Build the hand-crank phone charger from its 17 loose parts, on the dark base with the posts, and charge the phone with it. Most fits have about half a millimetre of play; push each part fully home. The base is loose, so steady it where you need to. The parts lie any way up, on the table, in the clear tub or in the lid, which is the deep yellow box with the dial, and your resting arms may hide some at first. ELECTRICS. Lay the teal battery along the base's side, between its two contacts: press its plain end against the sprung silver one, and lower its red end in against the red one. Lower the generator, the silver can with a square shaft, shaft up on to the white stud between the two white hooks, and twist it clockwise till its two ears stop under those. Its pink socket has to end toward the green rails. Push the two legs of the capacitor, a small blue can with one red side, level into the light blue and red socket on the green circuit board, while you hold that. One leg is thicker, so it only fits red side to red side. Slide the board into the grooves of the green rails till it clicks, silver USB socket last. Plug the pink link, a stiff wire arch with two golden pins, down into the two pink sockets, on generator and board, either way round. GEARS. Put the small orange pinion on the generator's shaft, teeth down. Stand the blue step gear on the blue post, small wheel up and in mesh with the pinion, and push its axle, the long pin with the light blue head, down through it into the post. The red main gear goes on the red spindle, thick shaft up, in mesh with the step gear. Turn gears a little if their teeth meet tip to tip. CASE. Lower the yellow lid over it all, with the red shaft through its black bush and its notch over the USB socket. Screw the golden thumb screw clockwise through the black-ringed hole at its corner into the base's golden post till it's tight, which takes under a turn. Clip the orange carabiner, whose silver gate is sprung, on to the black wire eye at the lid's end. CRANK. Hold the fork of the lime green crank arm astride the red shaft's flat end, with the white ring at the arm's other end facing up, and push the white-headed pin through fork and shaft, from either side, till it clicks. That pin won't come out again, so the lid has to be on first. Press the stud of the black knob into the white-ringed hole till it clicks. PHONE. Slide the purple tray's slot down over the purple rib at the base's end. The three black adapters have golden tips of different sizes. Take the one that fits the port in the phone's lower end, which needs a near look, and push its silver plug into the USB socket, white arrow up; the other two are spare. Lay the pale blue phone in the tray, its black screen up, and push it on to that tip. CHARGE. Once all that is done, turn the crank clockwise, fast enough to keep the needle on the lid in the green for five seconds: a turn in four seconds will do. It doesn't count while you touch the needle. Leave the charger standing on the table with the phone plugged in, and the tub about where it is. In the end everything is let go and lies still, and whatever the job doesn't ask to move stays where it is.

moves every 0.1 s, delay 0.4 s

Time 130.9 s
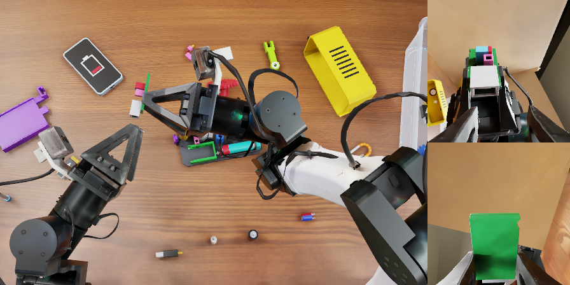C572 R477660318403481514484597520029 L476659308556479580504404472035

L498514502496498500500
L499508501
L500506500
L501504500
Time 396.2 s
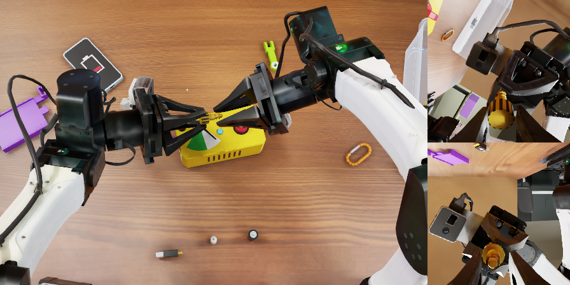C572 R505675317408535479522499402020 L501675316596519522505415553018

R508501505
R508502506
R507504506
R504507506
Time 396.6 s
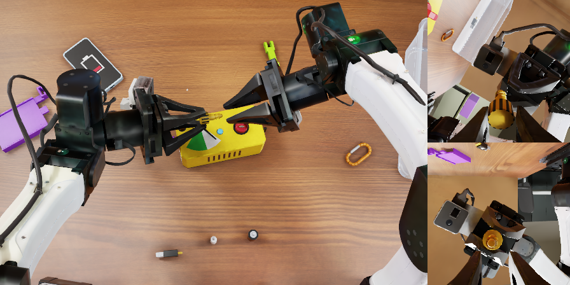C572 R509673318408535481521500402020 L501675316596519522505415553018

R502509505
R501511504
R501511505497500500500
R501511505497500500500
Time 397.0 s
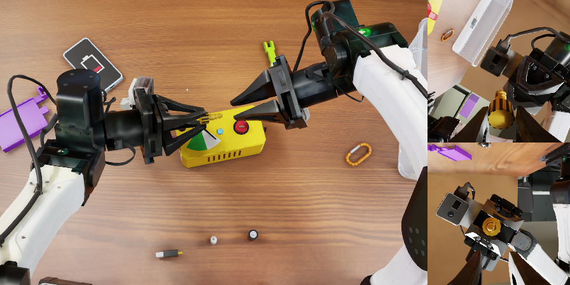C572 R511670318408535481521503402020 L501675316596519522505415553018

R501511505497500500500
R501509503
R500504502
hold
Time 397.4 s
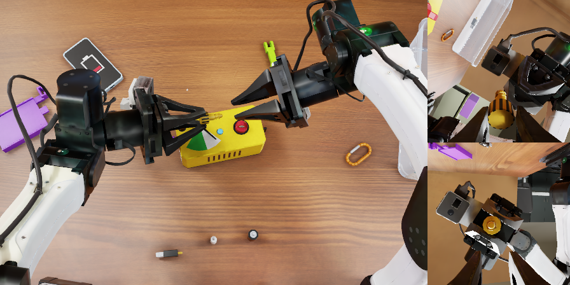C572 R511670319408535481521504402020 L501675316596519522505415553018

hold
hold
hold
hold
